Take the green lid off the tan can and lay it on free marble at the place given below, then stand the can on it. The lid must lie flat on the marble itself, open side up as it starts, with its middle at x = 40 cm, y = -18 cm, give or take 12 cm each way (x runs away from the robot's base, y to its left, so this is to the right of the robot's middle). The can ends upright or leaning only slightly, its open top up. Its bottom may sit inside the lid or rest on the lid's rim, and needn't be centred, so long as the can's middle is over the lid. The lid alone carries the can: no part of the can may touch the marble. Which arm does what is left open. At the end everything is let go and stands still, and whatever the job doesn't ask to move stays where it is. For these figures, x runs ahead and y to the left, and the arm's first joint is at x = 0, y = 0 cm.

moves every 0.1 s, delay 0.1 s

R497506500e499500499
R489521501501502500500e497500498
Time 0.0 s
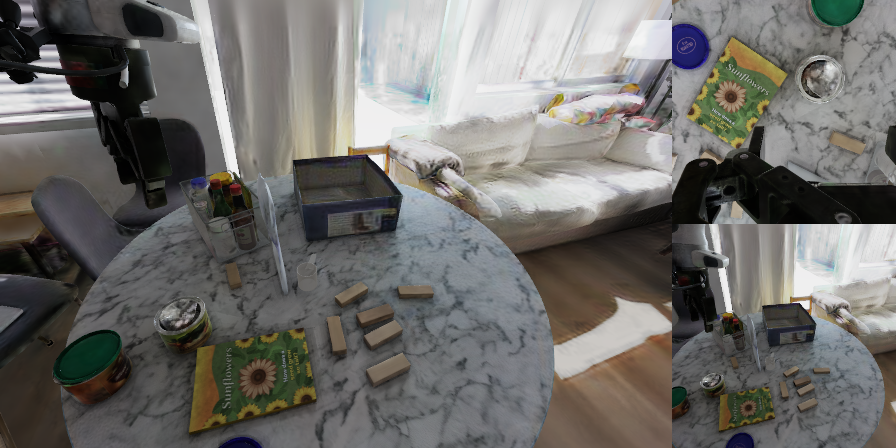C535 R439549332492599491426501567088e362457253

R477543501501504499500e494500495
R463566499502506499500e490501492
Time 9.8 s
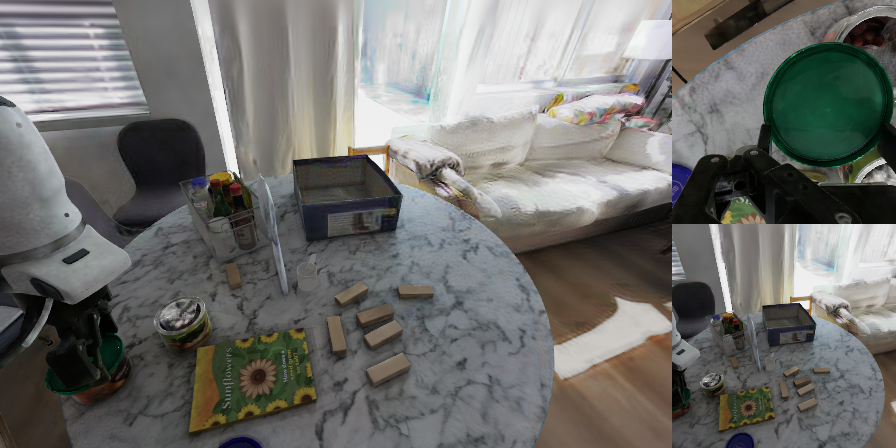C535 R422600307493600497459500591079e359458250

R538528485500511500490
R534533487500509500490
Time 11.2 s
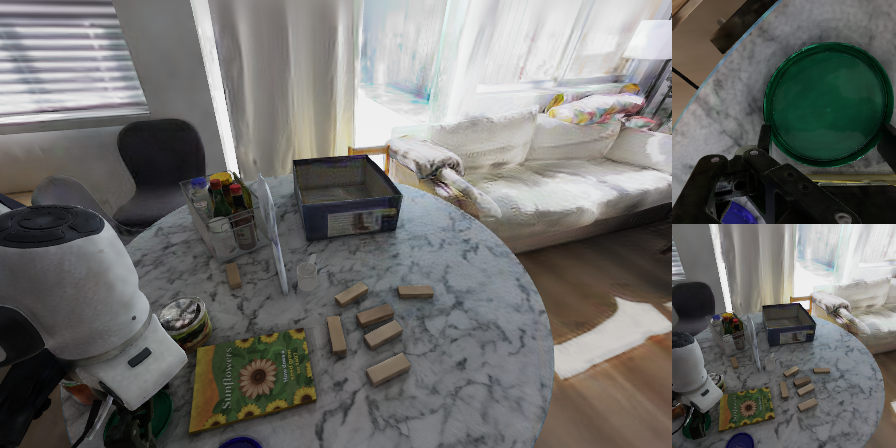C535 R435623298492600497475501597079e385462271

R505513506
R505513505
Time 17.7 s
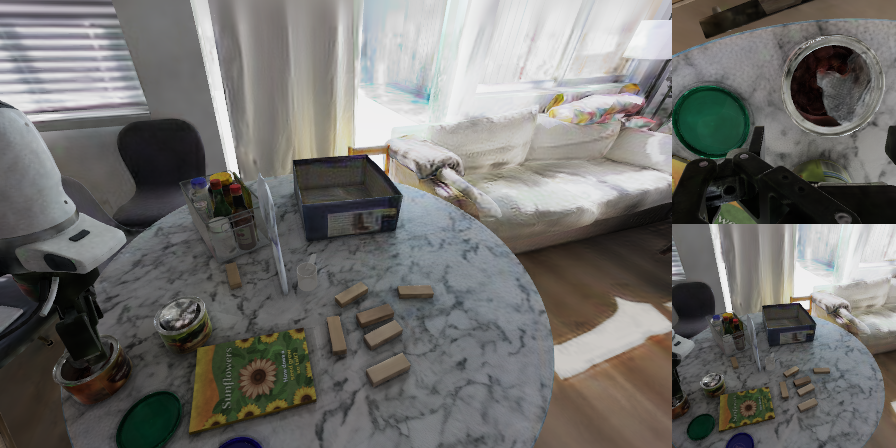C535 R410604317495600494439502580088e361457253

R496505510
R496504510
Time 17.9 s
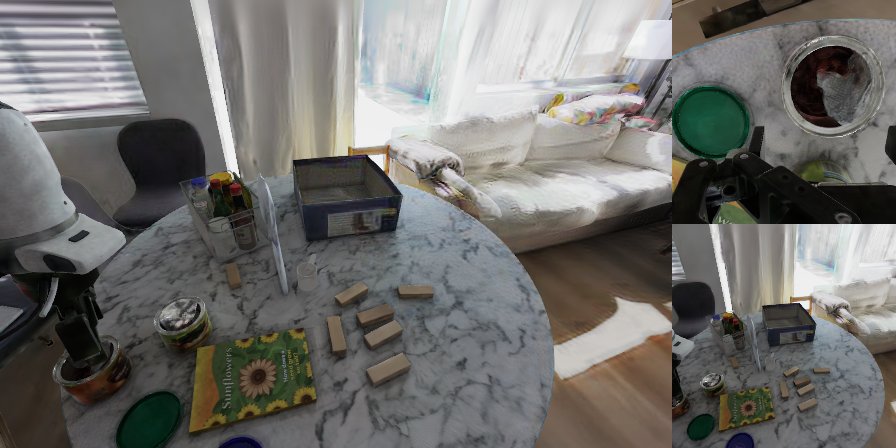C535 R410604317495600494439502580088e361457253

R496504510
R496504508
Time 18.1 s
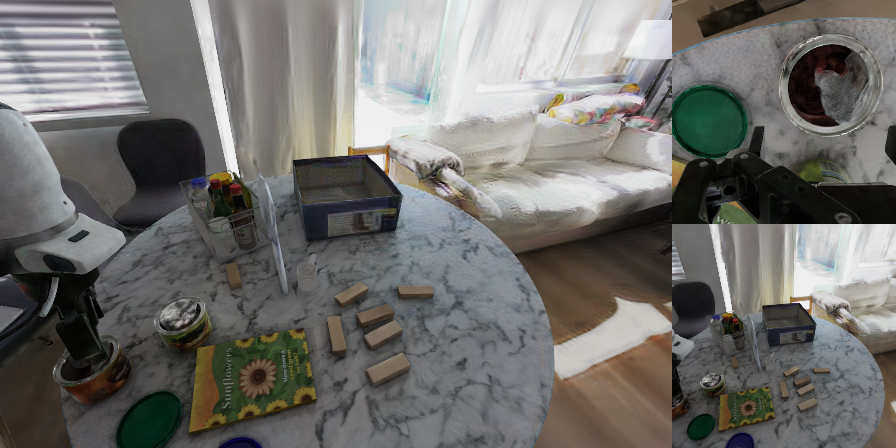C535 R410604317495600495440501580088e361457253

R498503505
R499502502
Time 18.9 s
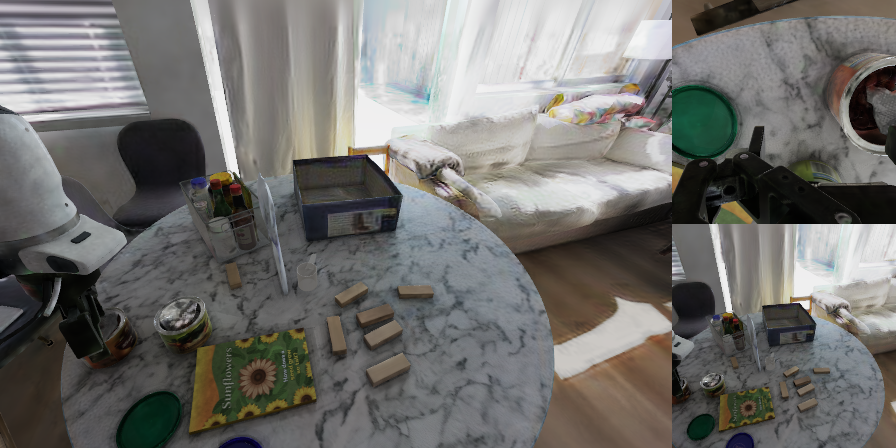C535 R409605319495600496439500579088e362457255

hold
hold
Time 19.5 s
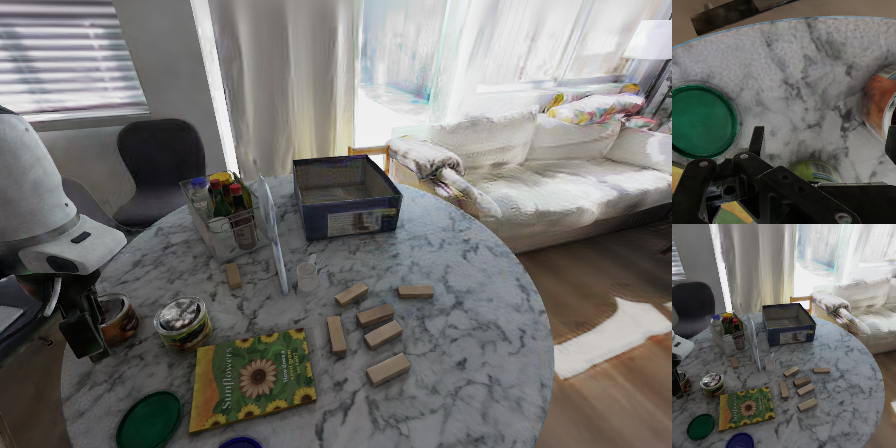C535 R409605319495600496439500579088e362457255

R465500591e521504554
R468505574e520504549
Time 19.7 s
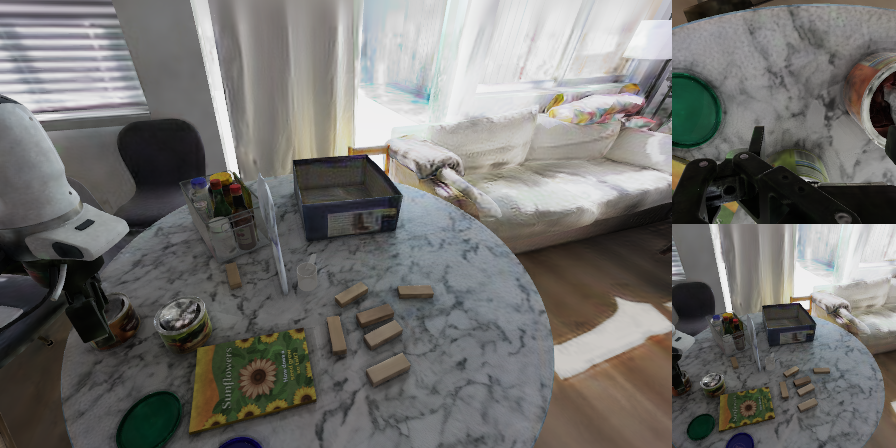C535 R407603328496600498438499579088e363457257

R478510543497502502500
R494511515496503502500
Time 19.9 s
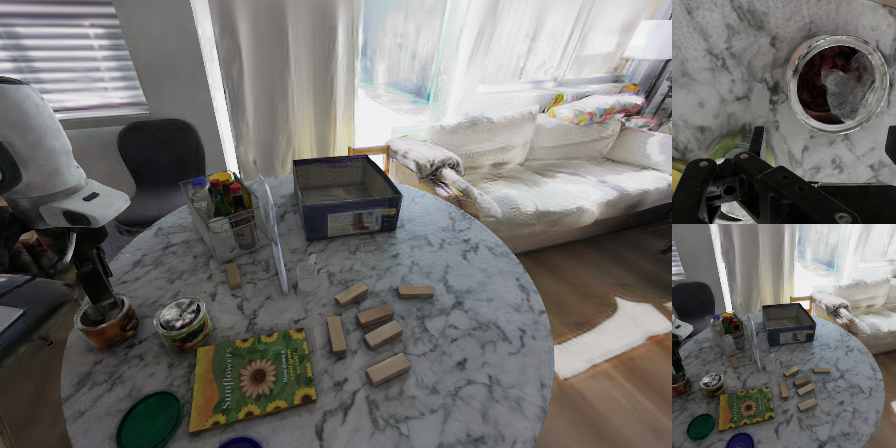C535 R400602340496600498437499578088e365458263

R502508503497503502500
R502504500498503501500
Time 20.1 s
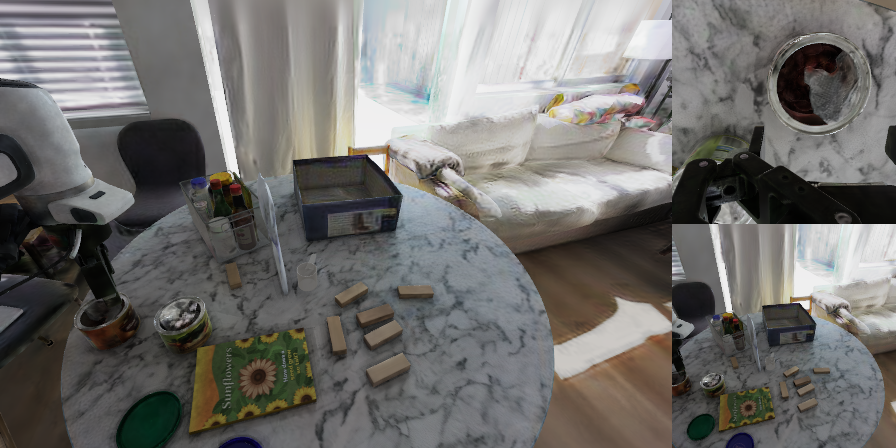C535 R399604342495600497438499578088e366458267

R502502499498503501500
R502501499
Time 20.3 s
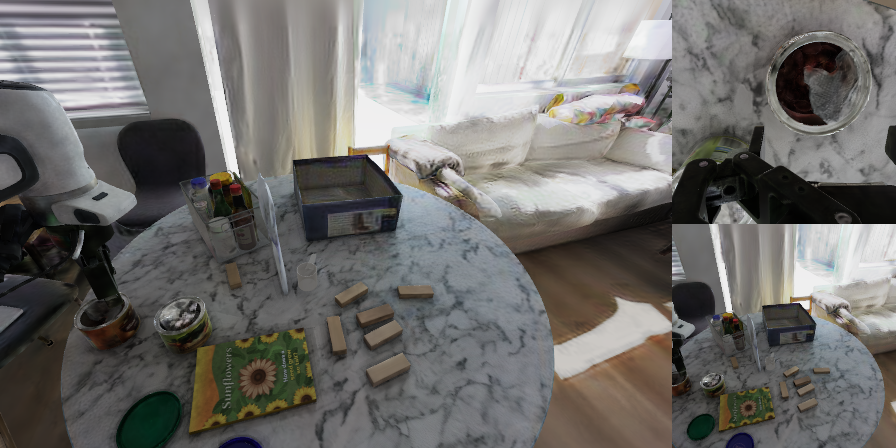C535 R399604343495600497438499579088e367458268

R501501499
hold
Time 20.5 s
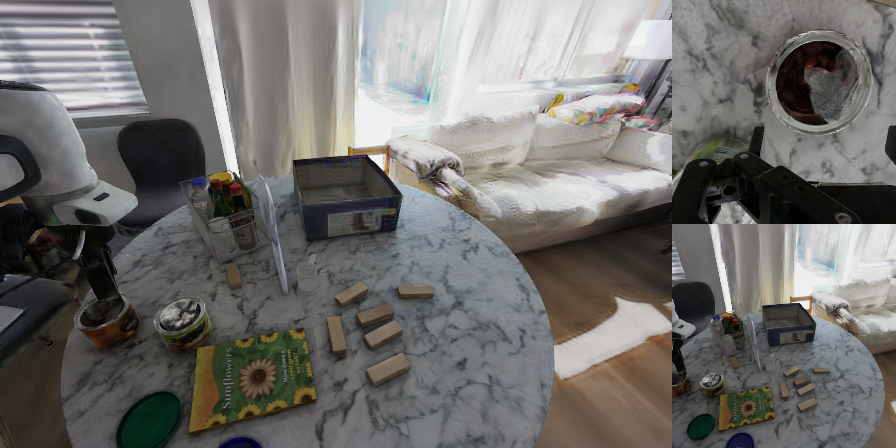C535 R400605343495600497439499579088e367458268

hold
hold
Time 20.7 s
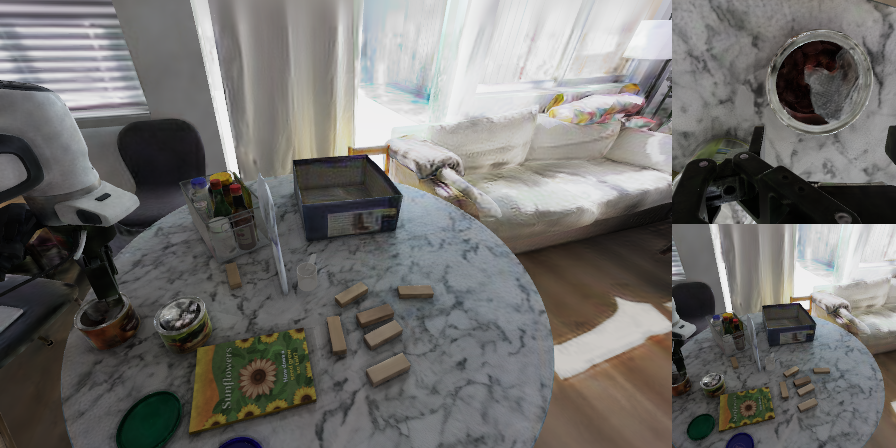C535 R400605343494600496440500580088e368458268

R500505499
R500511499
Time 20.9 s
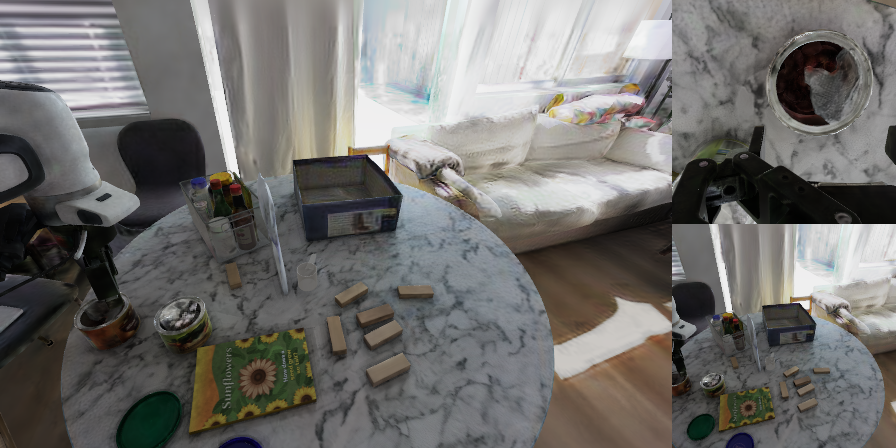C535 R400605343494600496440500580088e368458269

R500518500
R500523501
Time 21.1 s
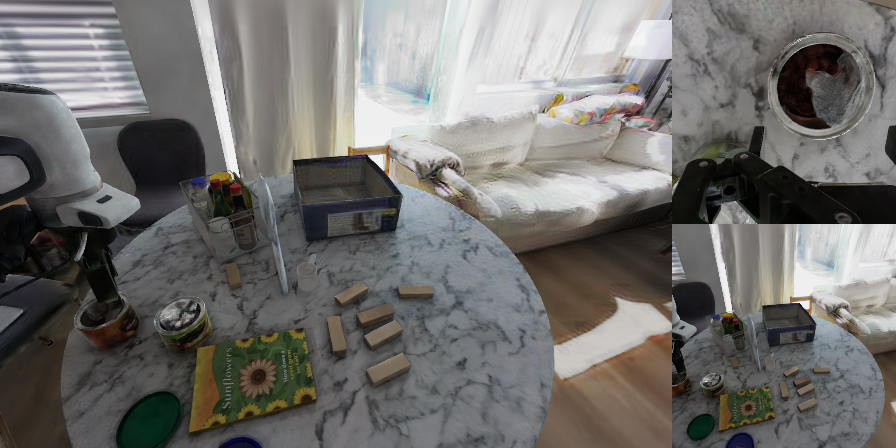C535 R399606342494600495440500580088e368459270

R499526501
R498526500
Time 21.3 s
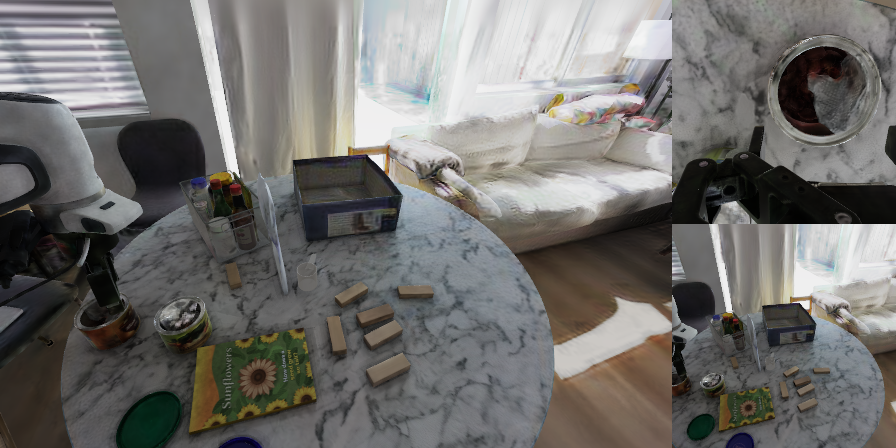C535 R399609342493600494440500580088e370459272

R498519500
R497515499
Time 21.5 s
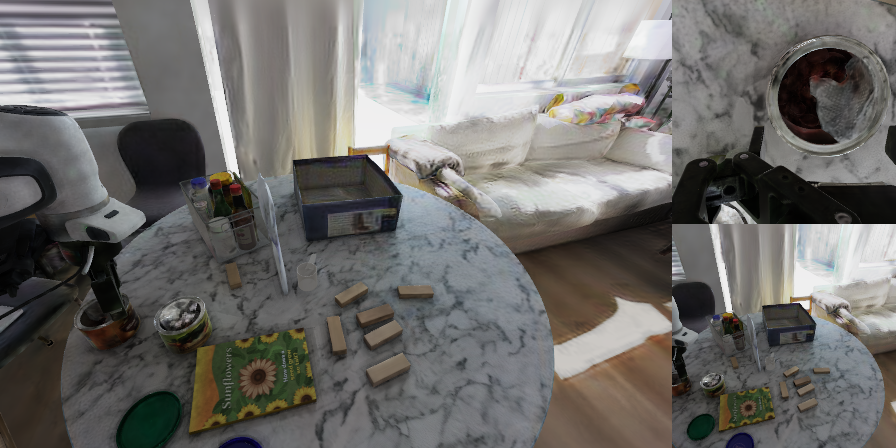C535 R399613341493600494440501580088e371460275

R496512499502499498500
R495510498502499498500
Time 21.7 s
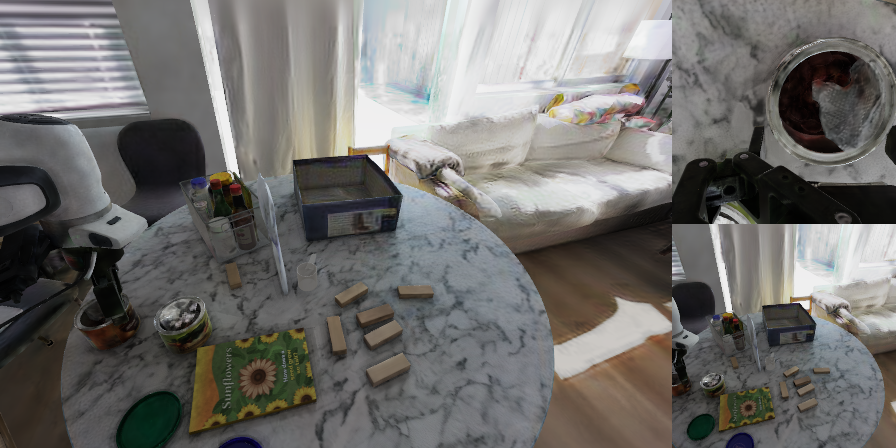C535 R399615341493600494440501580088e373461277

R494509498502499498500
R493509497502499498500
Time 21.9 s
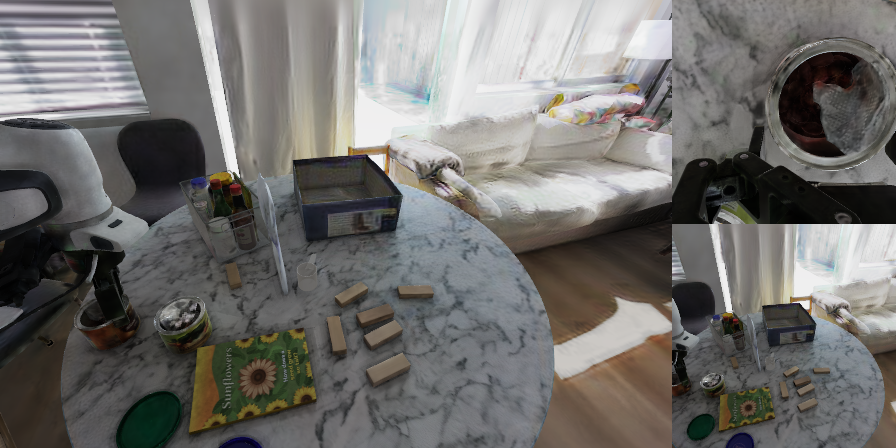C535 R399616341493600494440501580088e373461278

R492509496502498498500
R491509496502498498500
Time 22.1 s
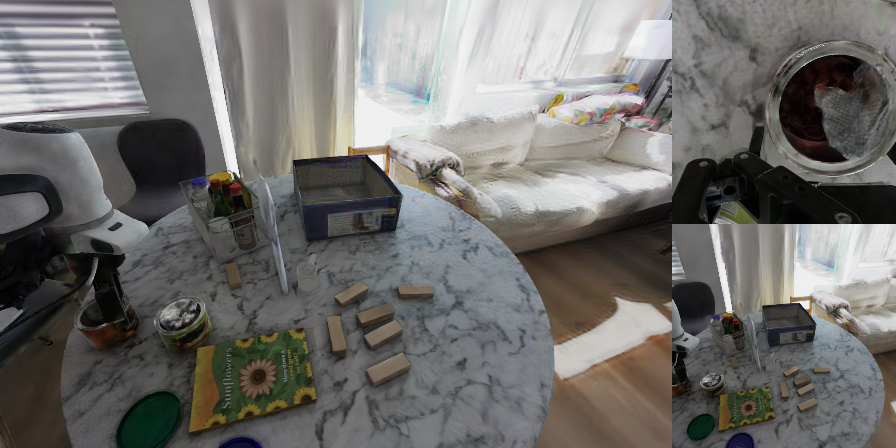C535 R398617341492600494441501580088e374461279

R492507497502498498500
R493504498503499498500
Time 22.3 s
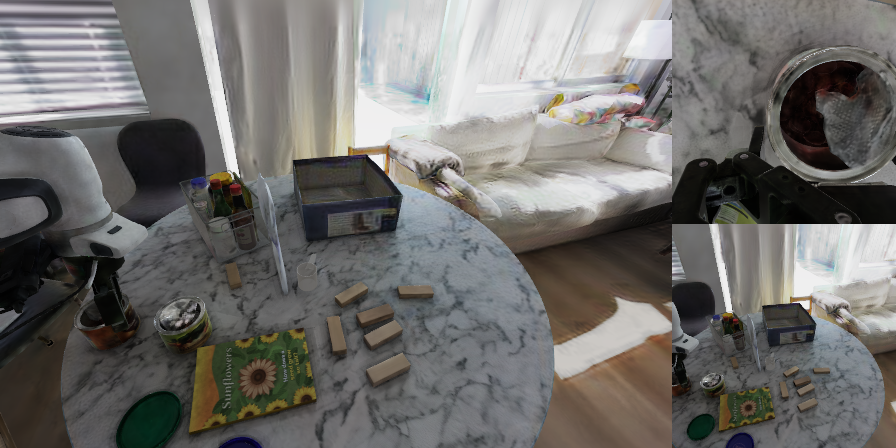C535 R398618340492599493440501580088e374462280

R494502499503499498500
R495501499503499498500
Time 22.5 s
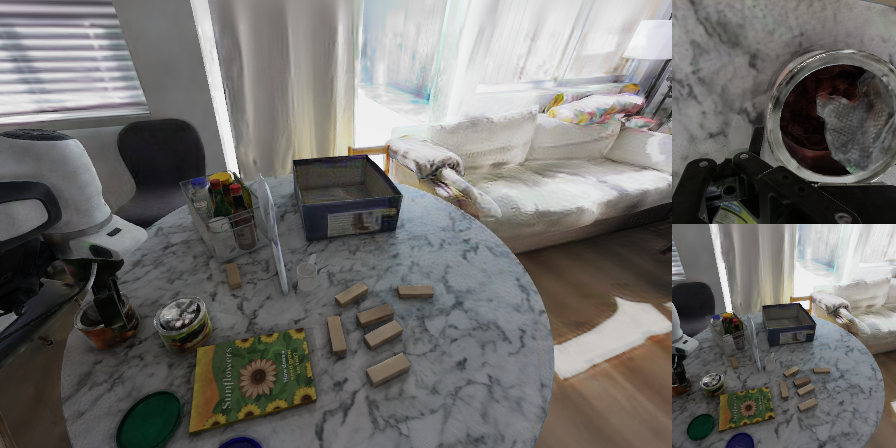C535 R397619340493600494440501580088e374462281

R495500499502499498500
R494500499502499498500
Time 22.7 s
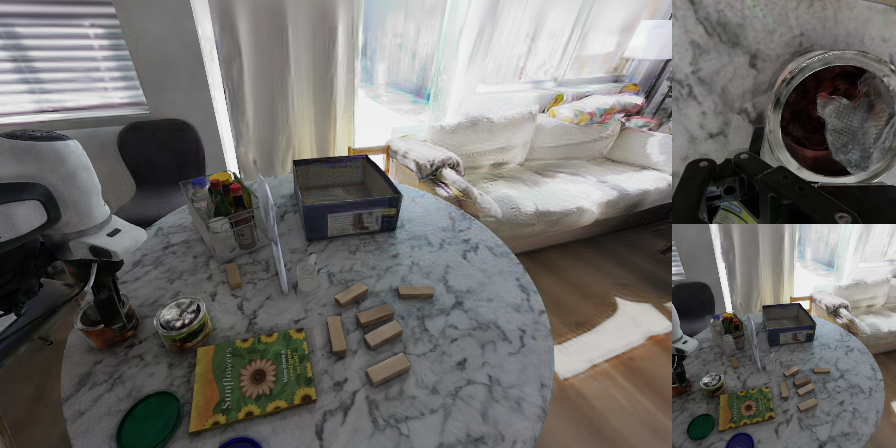C535 R397619340493600494440501580088e374462281

R495500499
R496499499
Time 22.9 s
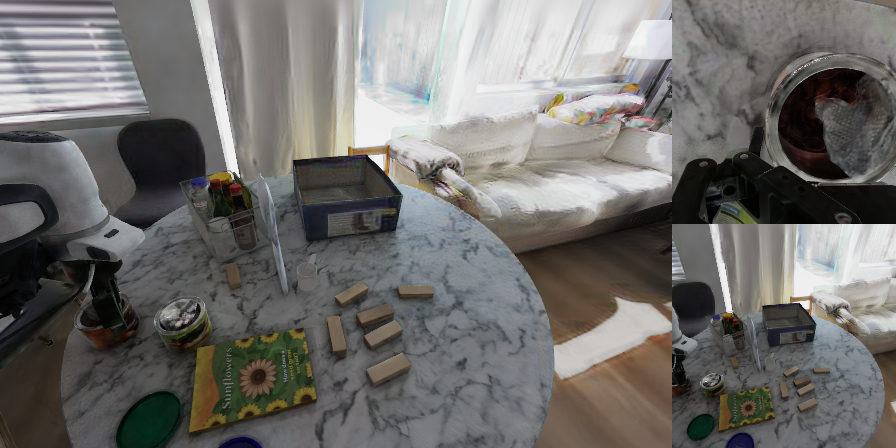C535 R397620340493600495440500580088e374462281

R499498499
R500497499
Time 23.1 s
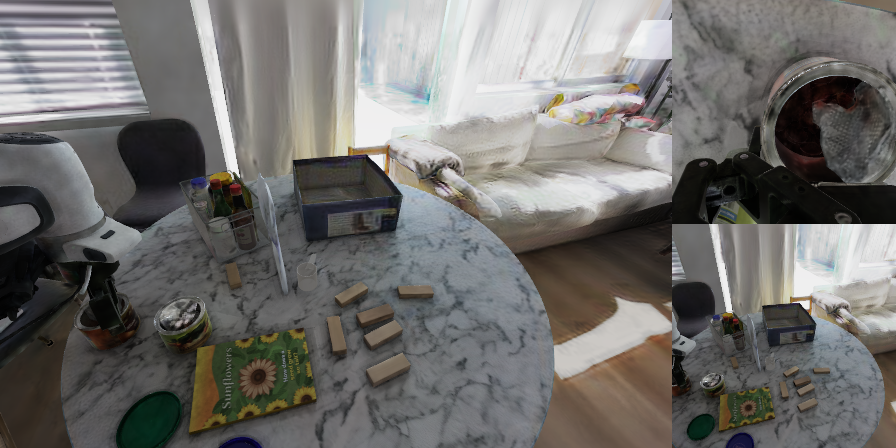C535 R396620340494600495440500580088e374462281

R501497500
R501497500
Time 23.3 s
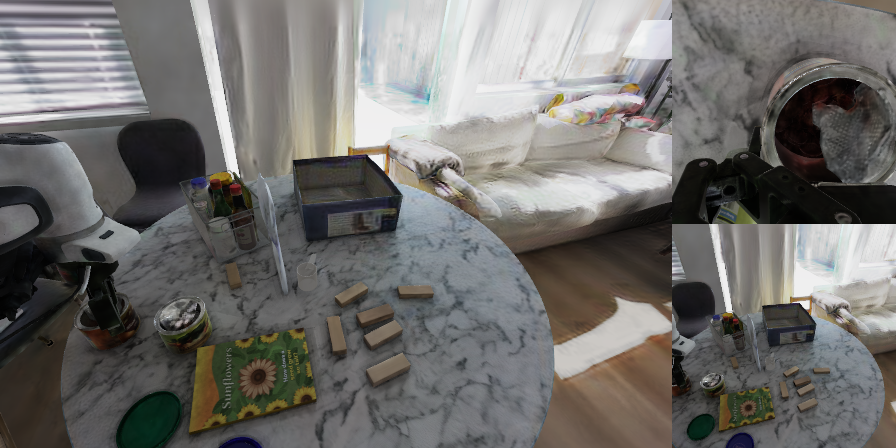C535 R396620340494600495440500580088e374462281

R501498500
hold
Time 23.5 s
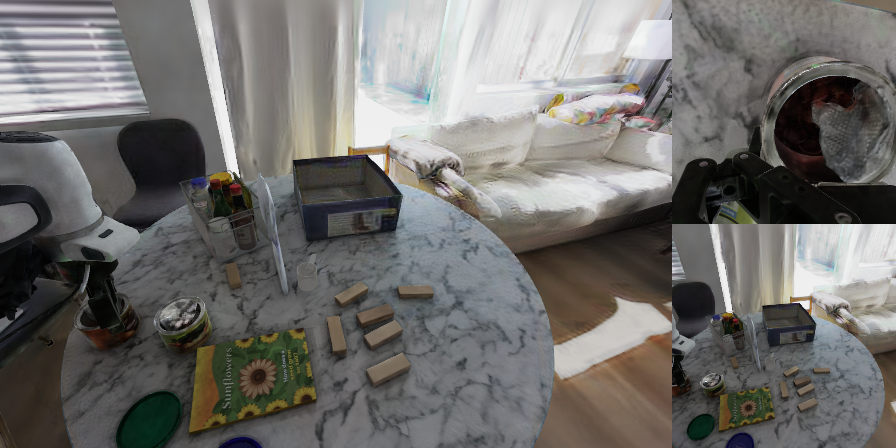C535 R396619340495600496440500580088e373461280

hold
hold
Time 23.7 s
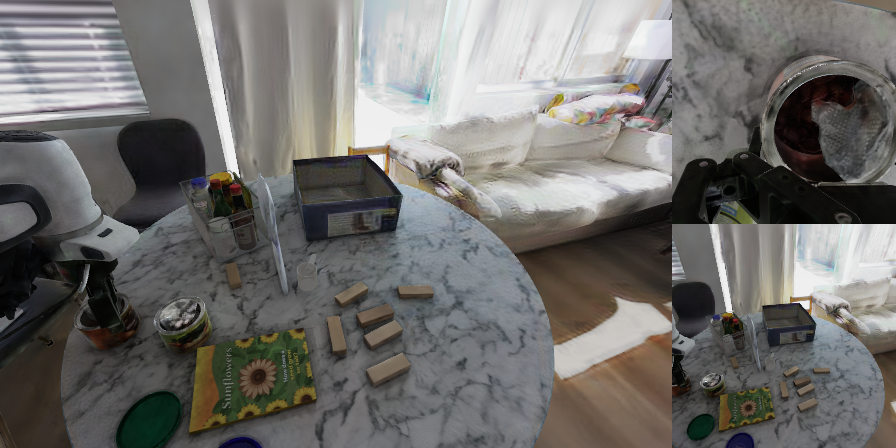C535 R396619340495600496440500580088e373461280

hold
R500500499500500500460
R500500499500500500460
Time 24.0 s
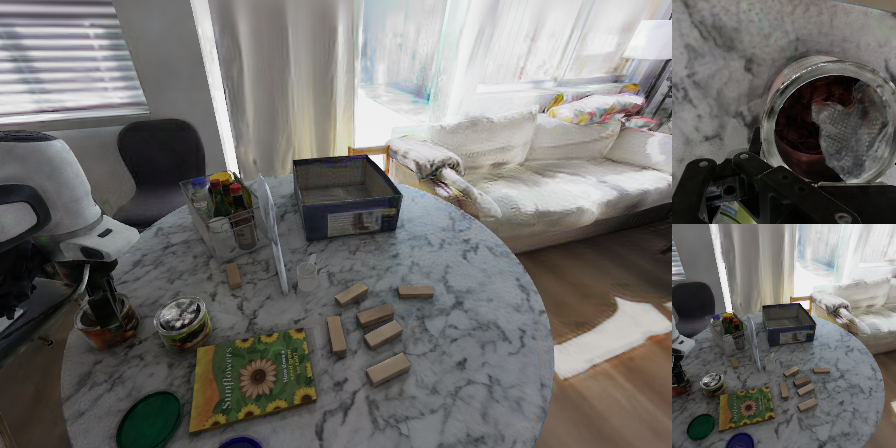C535 R396619340495600496440500580086e373461280

R500500499500500500460
R500500499500500500460
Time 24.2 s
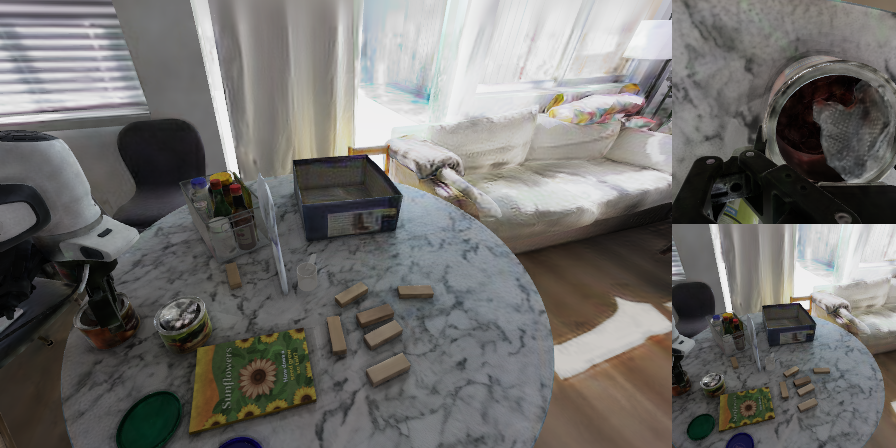C535 R396619340495600496440500580082e373461280

R501495500500500500460
R501491500500500500460
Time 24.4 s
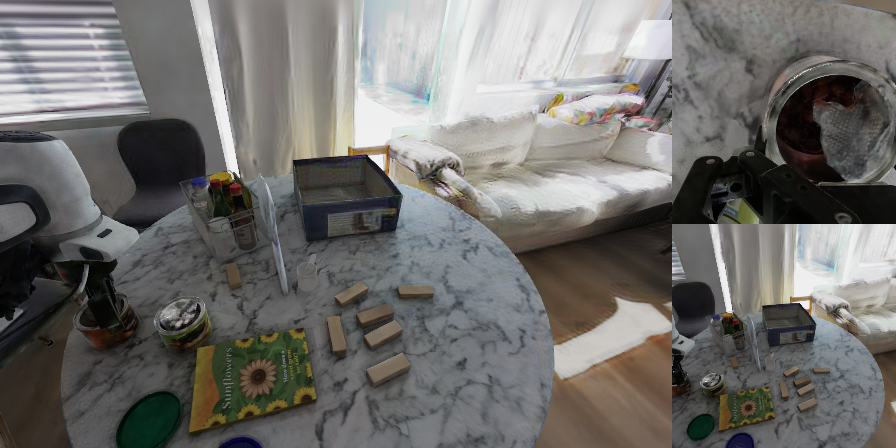C535 R396619340495600496440500580082e373461280

R501473500
R500458499
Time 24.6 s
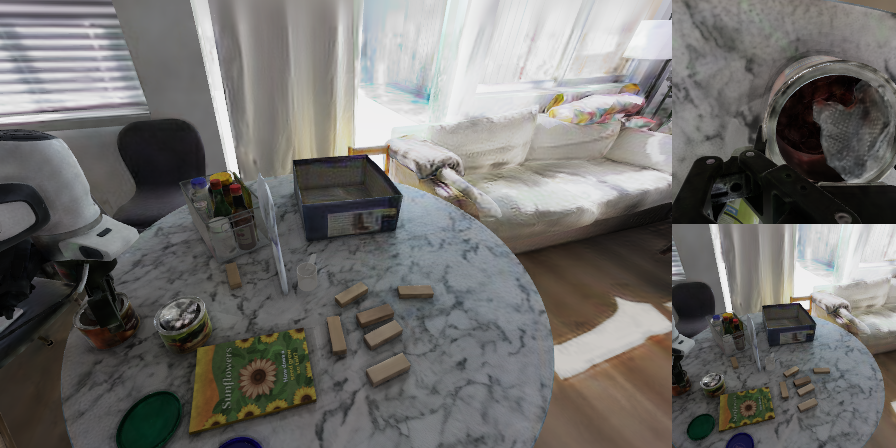C535 R396618340495600496439500580082e373461278

R500456500
R500461501
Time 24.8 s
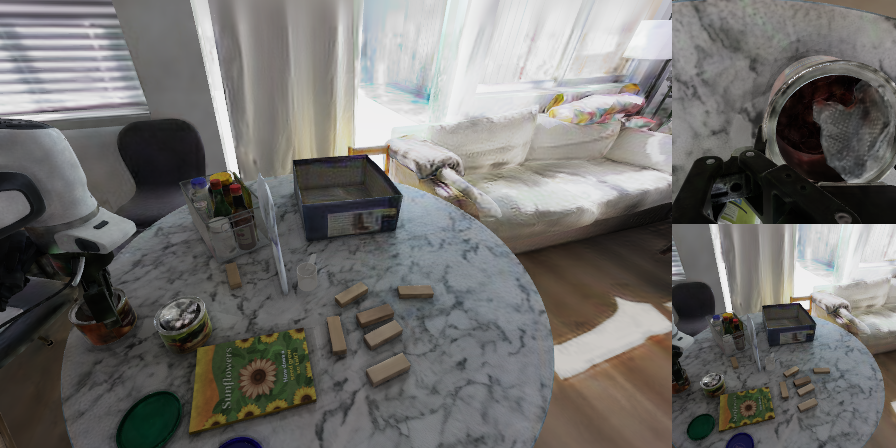C535 R396614340495600495439501580082e370460274

R499475500
R498487499
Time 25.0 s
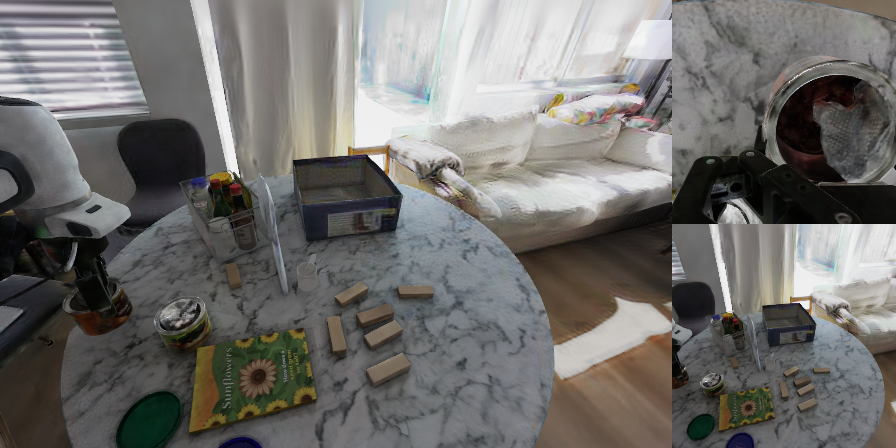C535 R397608340496600496439501579082e367458269

R497496499
R497499499
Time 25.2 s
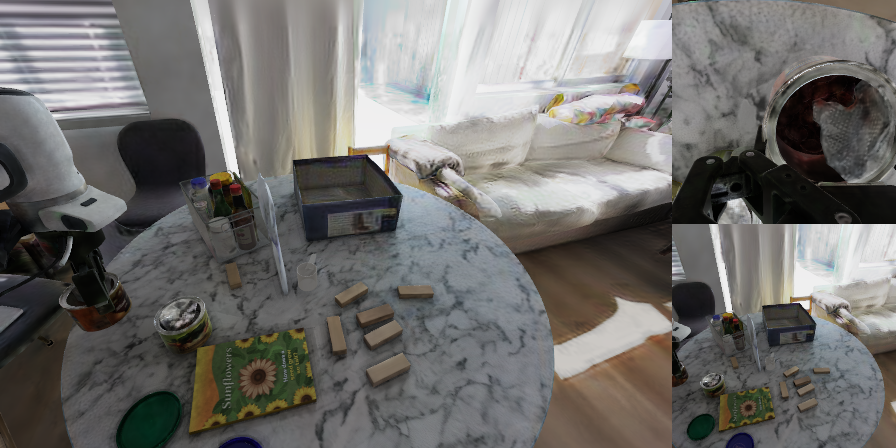C535 R397606340496600496439501579082e366458266

R497500500
R498499501
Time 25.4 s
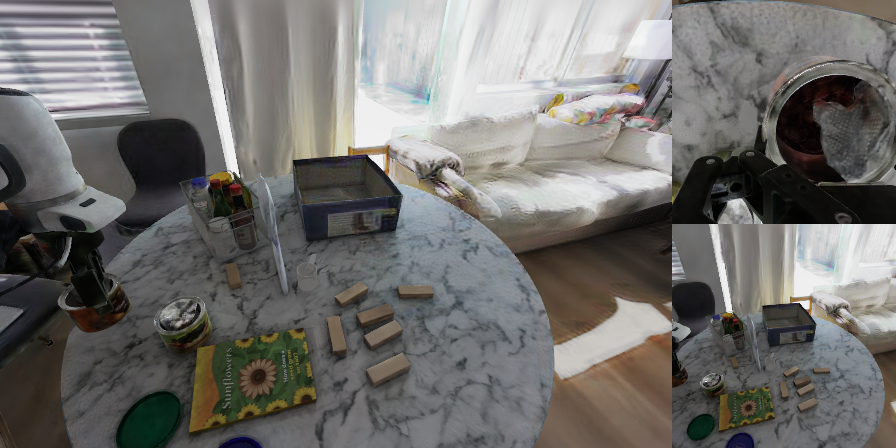C535 R397606339496600496439501579082e366458266

R498499501
R498499502
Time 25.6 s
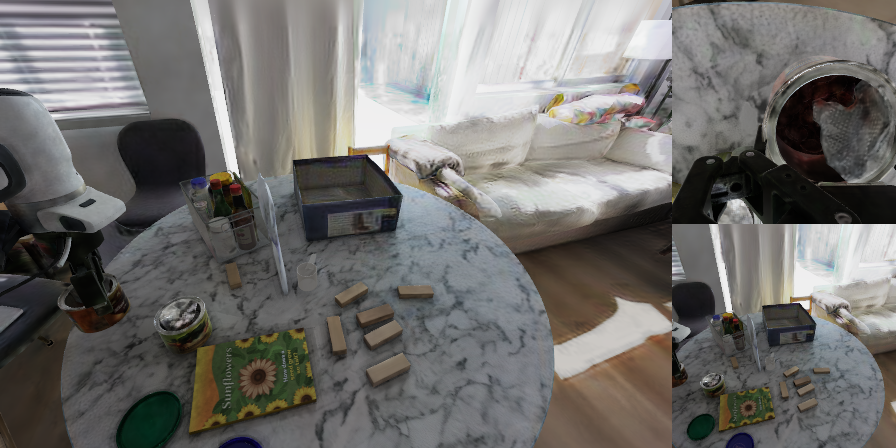C535 R397606339496600496440501580082e366458266

R498499502
R499499502
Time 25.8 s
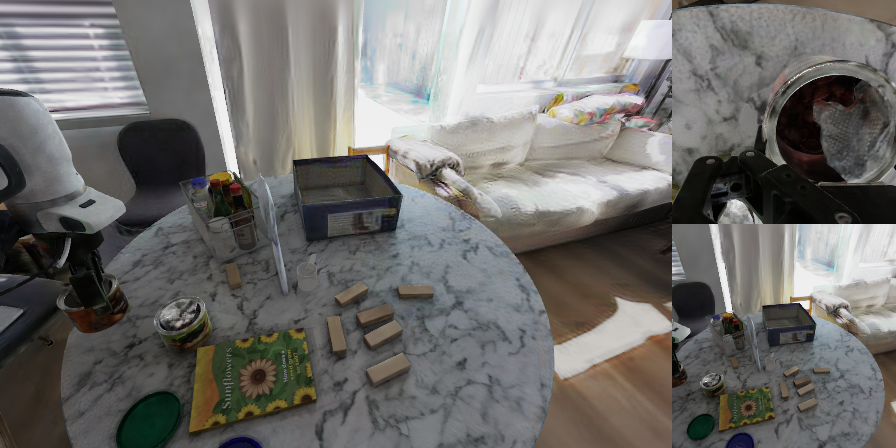C535 R396606339495600496440501580082e366458266

R500499502
R500499502
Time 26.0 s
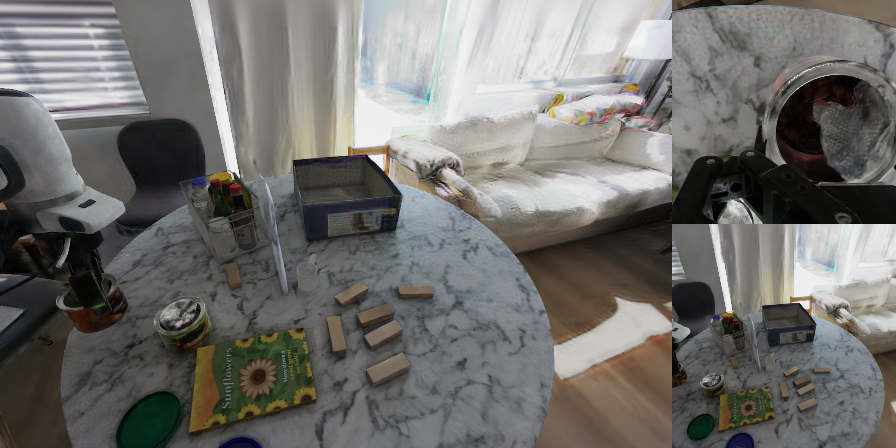C535 R396606339495600496440500580082e366458266

hold
hold
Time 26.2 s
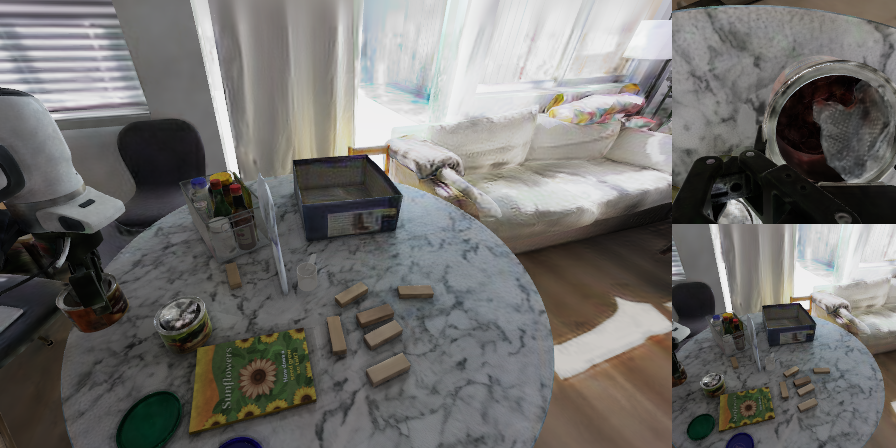C535 R396606339495600496440500580082e366458266

hold
hold
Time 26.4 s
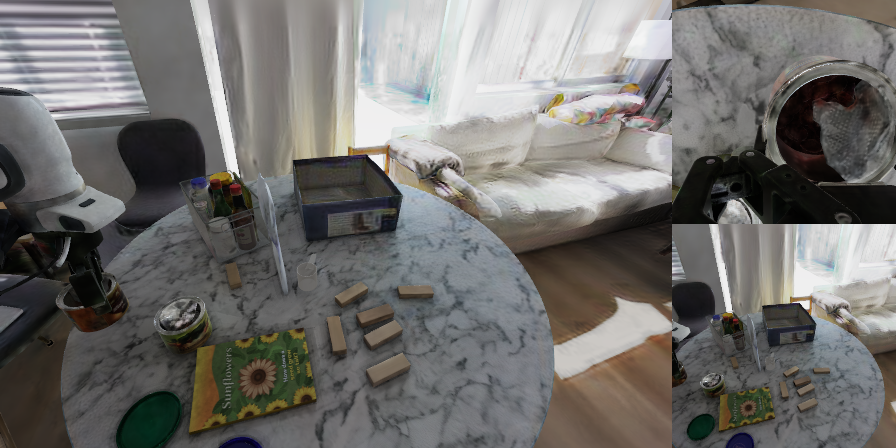C535 R396605340495600496440500580082e366458266

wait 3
R503498495
R507495490500502500490
R515488480500505500490
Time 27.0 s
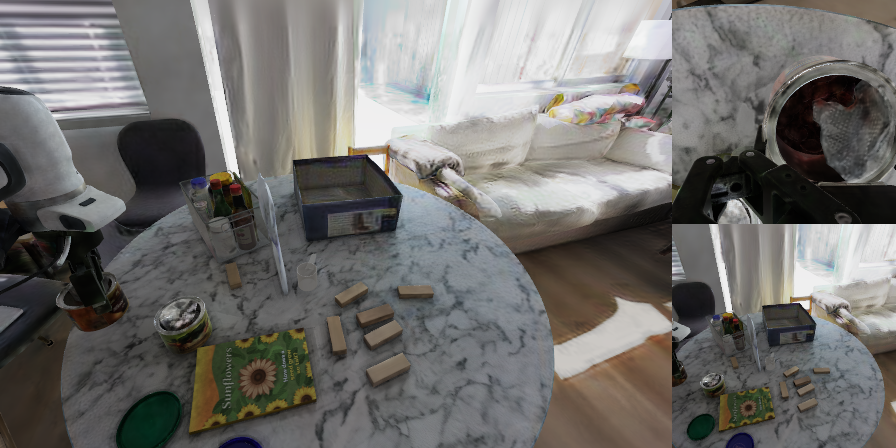C535 R396605340495600496439500580082e366458266

R522482470500507500490
R527478463500508500490
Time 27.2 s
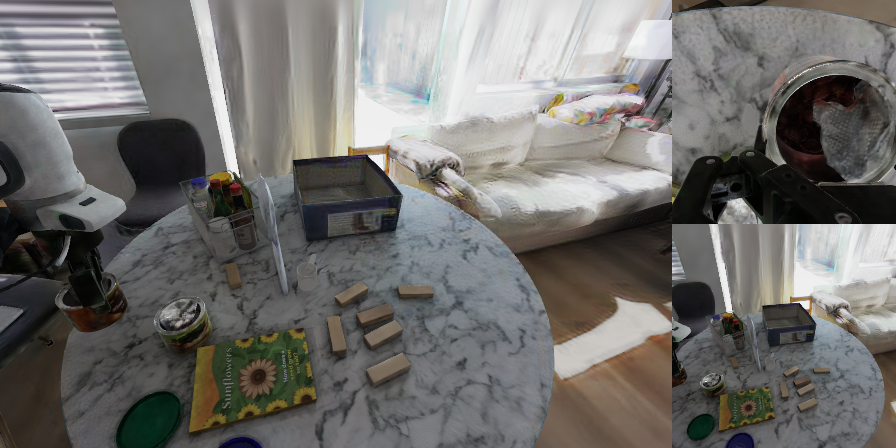C535 R398604338494600495441500581082e365458264

R529477459501508499490
R529477457501509498490
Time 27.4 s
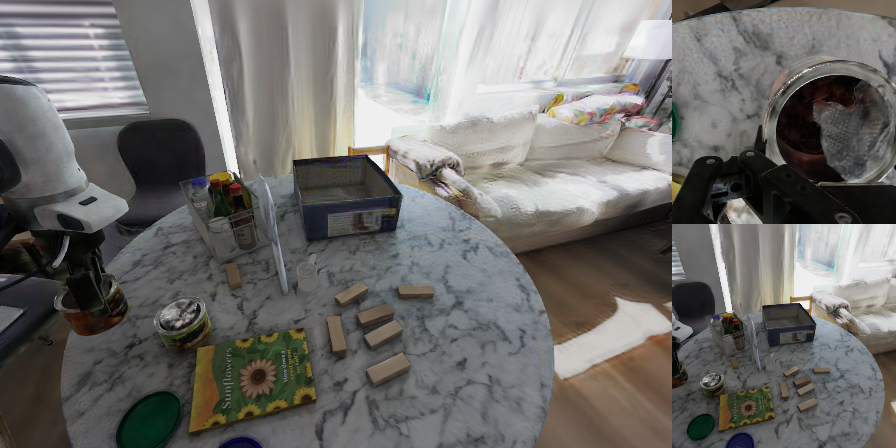C535 R402601334493600495445500583082e363457260

R528479457501509498490
R531484456500509498490
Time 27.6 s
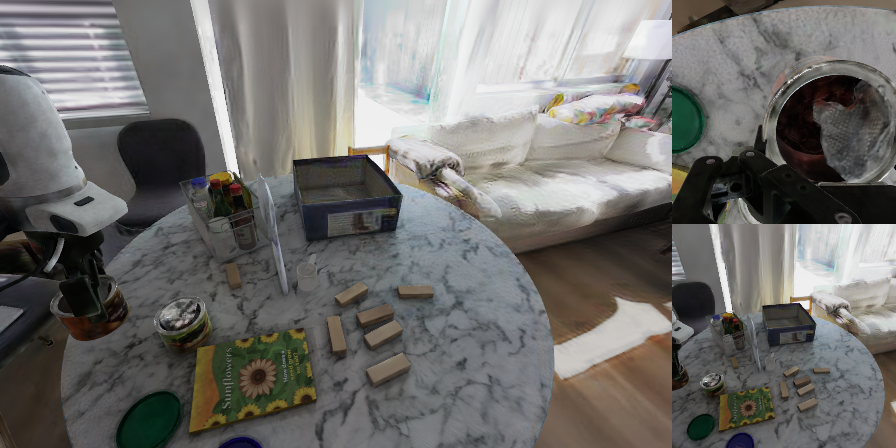C535 R406597329492600496449499586082e361457254

R533490456500509497490
R535495457500509497490
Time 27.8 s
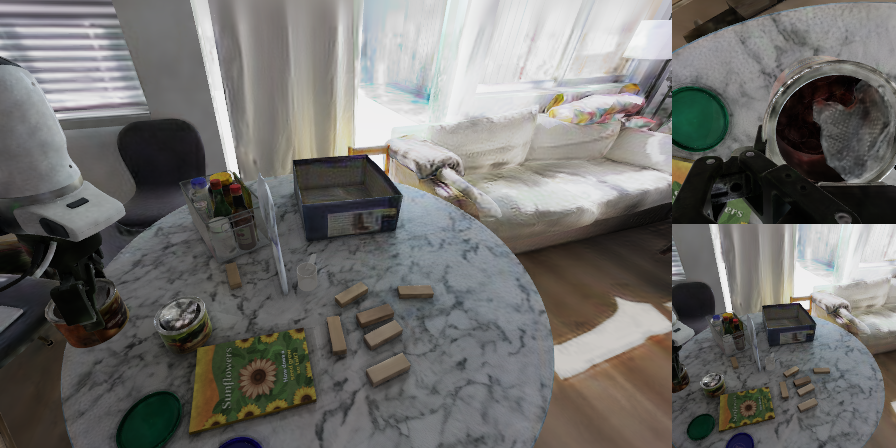C535 R410594324492600497453499588082e358458250

R536502458499508498490
R537508459499508498490
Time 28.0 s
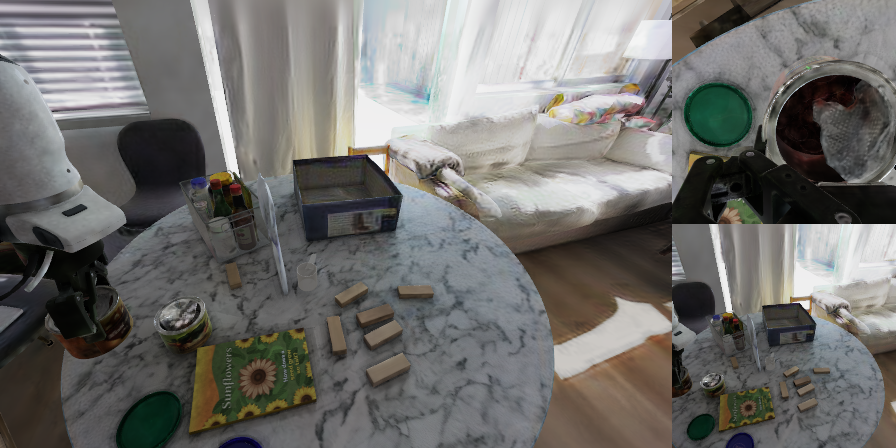C535 R415593319492600498458499591082e357458248

R537512461499508498490
R538515465499508498490
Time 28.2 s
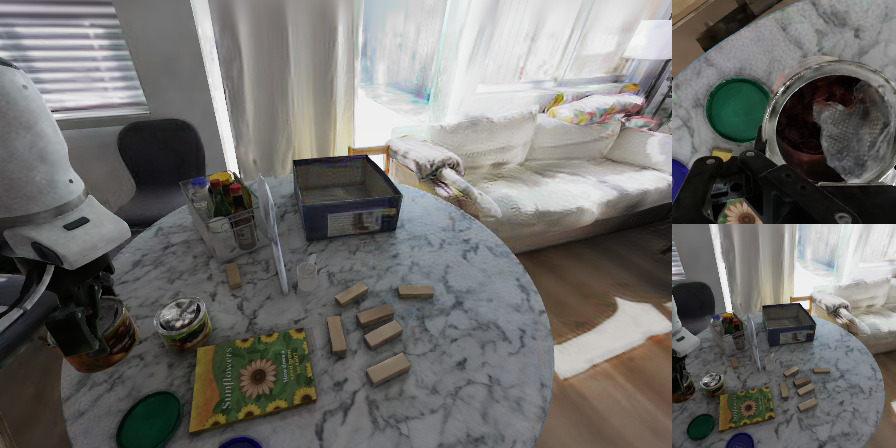C535 R420594313492600498462499592082e357458247

R538517470499508498490
R536517475499507498490
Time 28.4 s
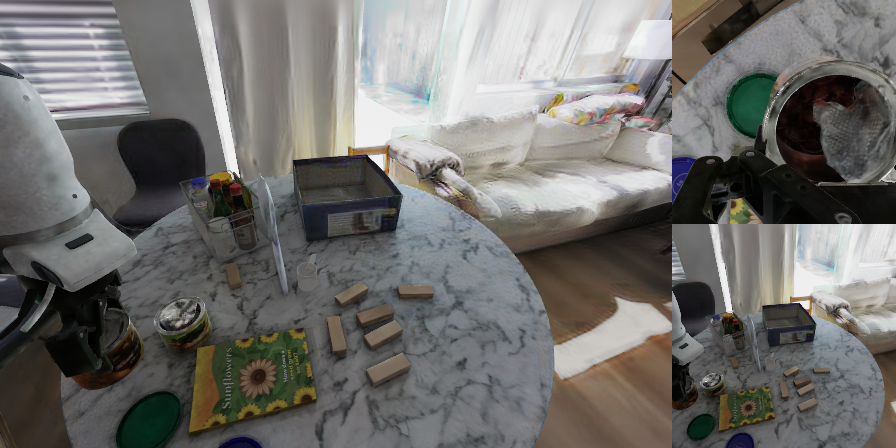C535 R425595309491600499466498594082e358458248

R533516479498506498490
R528513484498504498490
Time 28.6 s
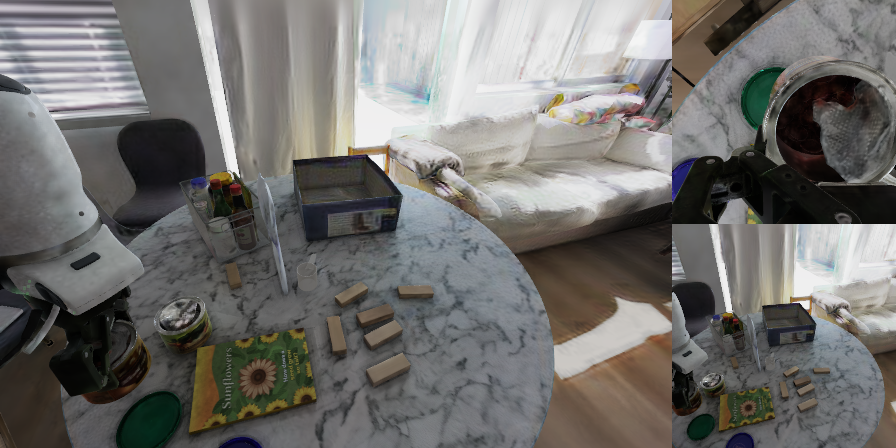C535 R428596305491600499470498595082e360458249

R524514488498502497490
R521514490499501497490
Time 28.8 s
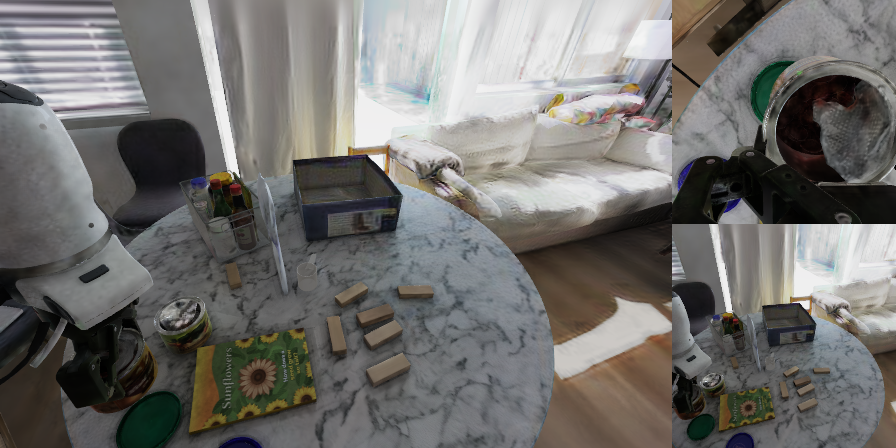C535 R431598303491600499472498596082e362457251

R519515490499501497490
R518514490
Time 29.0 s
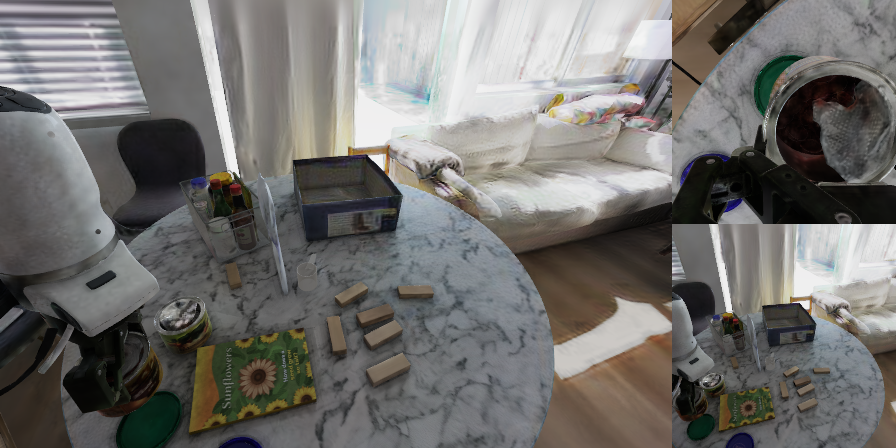C535 R433599303491600499473498596082e364457252

R517513491
R516513491
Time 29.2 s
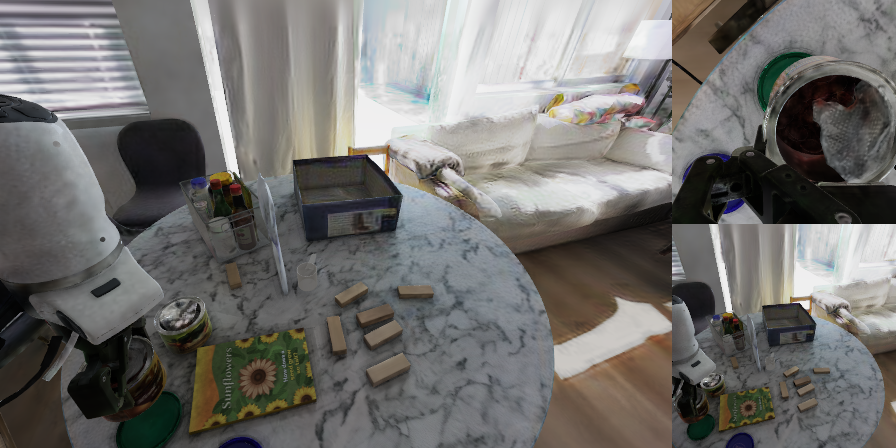C535 R434600302491600499473498596082e365457253

R515511492
R513511493
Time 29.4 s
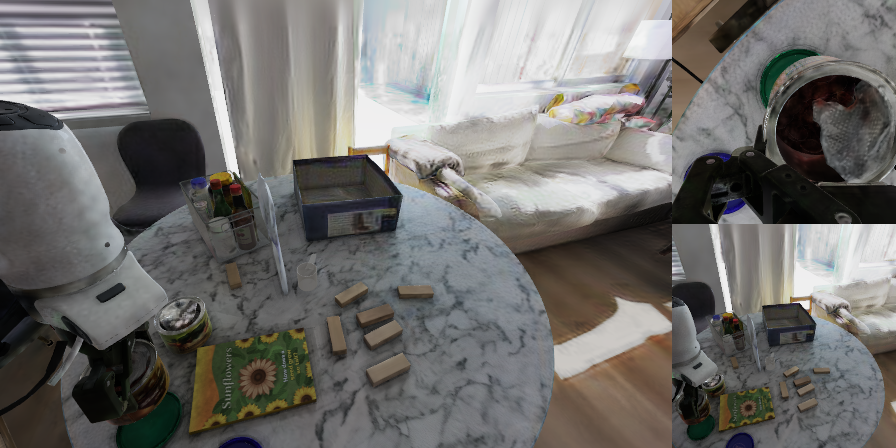C535 R435601302491600499473499596082e366457254

R511510494
R510509495
